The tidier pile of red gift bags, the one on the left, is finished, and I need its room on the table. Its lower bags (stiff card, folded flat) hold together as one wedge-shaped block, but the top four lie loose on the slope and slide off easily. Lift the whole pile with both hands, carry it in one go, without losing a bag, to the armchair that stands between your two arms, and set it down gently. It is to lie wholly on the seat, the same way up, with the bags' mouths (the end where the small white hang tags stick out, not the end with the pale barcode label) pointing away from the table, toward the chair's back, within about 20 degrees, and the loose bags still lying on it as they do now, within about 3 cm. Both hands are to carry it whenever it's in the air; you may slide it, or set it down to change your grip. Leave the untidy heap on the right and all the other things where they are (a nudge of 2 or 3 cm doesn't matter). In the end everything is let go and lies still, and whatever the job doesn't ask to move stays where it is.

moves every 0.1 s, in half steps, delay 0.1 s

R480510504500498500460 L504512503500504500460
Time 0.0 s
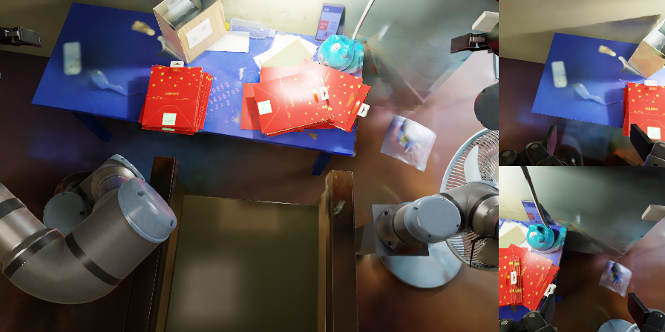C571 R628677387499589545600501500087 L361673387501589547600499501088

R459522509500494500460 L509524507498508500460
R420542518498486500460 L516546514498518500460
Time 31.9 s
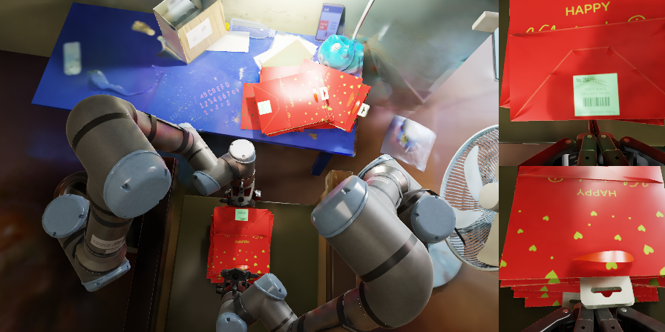C571 R486805254501593536600501495000 L491806316499595470400500506000

R499514508 L501514488
R501514508 L501514488
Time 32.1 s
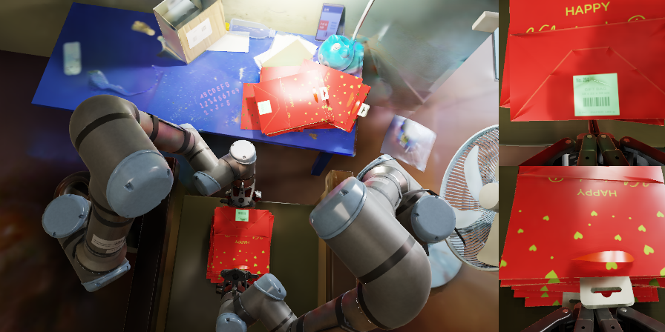C571 R486805254502593536600501494000 L491807316498595470400500506000

R501512508502504500500 L501512490
R501512510 L501510490498502500500
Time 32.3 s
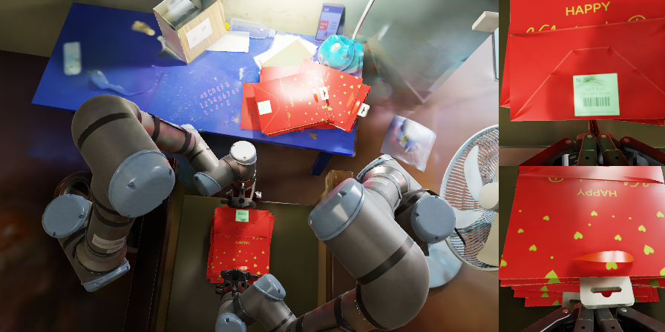C571 R486806254502593536600501494000 L491808315498595470400500507000

R501510510 L501510490
R501510510 L499508490
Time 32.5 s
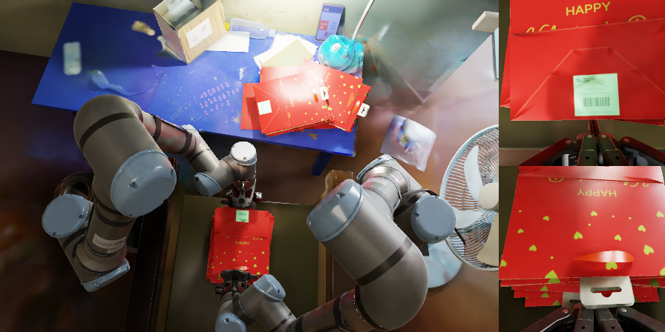C571 R486807253502593536600501493000 L491808315498595470400500507000

R501510510 L499508490498504502500
R501510510 L499508492
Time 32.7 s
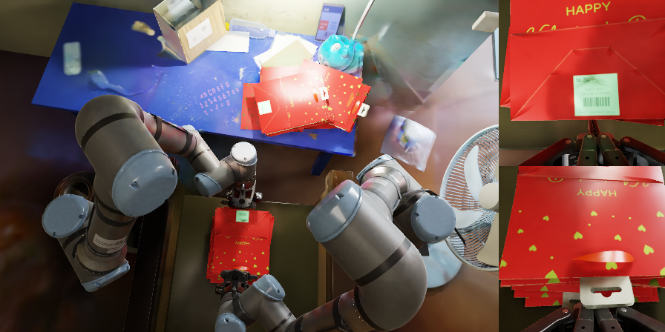C571 R486807253502593536600501493000 L492809315498595470400500507000

R501510510502502498500 L499510492
R501510512 L499510492
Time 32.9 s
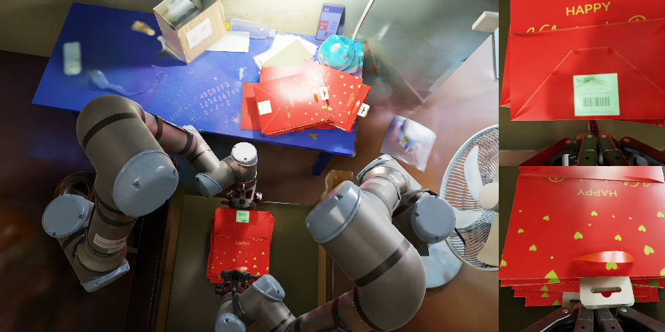C571 R486808253502593536600501493000 L492809315498595470400500508000

R501510512 L499510492
R501510512502504500500 L499510492
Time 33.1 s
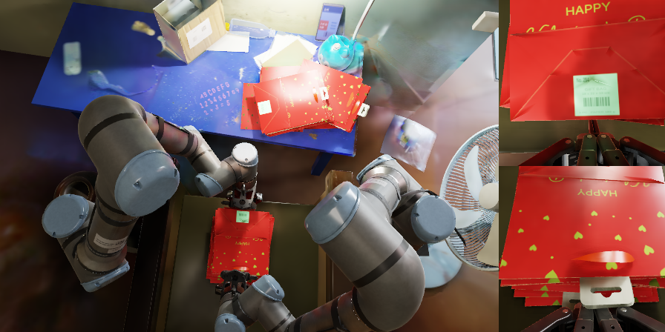C571 R486808253502593536600501493000 L492810315497595469400500508000

R501510512 L499508492
R501508512 L499508492
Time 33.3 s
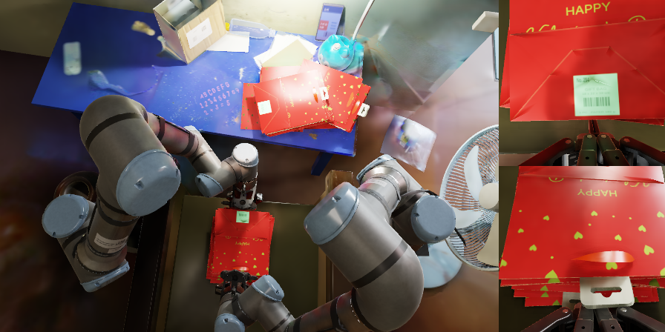C571 R486809253502593536600501492000 L492810315497595469400500508000

R501508512 L499506492
R502506514 L499504492
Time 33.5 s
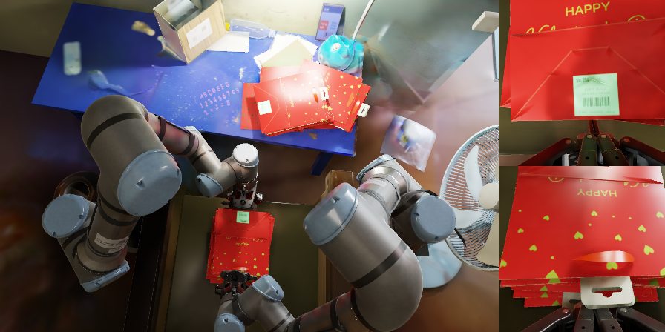C571 R486809253502593536600501491000 L492811315497595470400500508000

R502504514 L499504492
R504504514 L497502492
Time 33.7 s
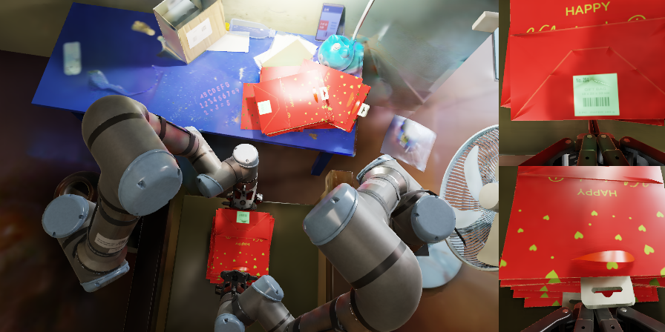C571 R486809253502593536600501491000 L492811315497595470400500508000

R504502514 L497502492
R504502514 L497502492
R504502514 L497502494
R504502514 L497502492
R504502514 L497500494
R504502514 L497500492
R504502514 L497500492
R504502514 L497500492
R503502506 L498500498
R501500496 L499500504
R500494484498502498500 L499492512502502500500
R499488474496500499500 L500486520504502500500
R497460462484500500540 L502458530516502498540
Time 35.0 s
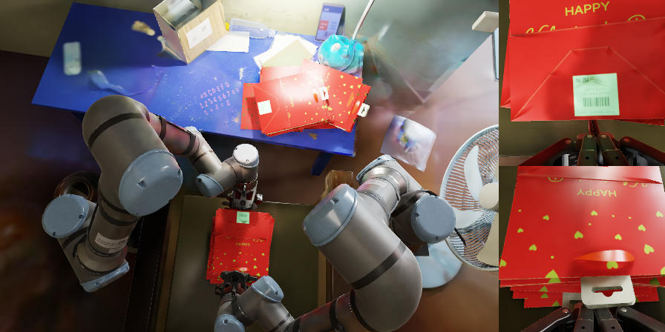C571 R486809252503593536600501491000 L492811314497595469400500509000

R494432454474500501540 L505430538526500497540
R495392460472500503540 L504392532528500497540
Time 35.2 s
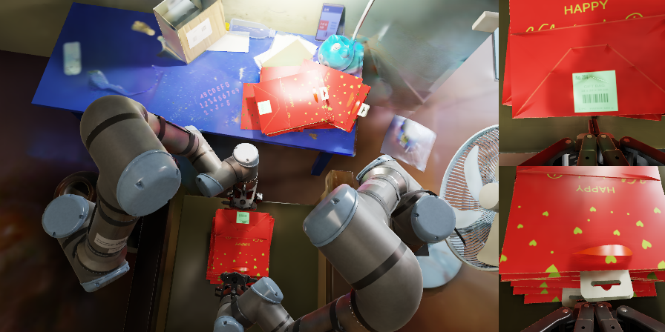C571 R486807250503594533600500491000 L492808317497596472400500509000

R496364468472500503540 L503364524528500497540
R498360482480500502540 L502362516520500498540
